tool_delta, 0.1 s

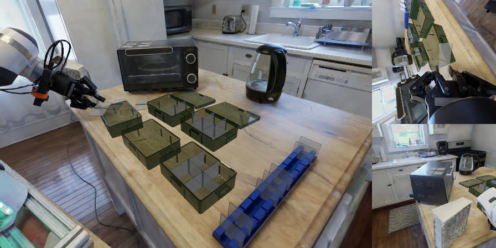R -339 320 661, 81 59 1, -59 81 -2, 36. Camera 384, -2 54 84, 100 4 0

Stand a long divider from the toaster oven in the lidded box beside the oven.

R494512500497498500501
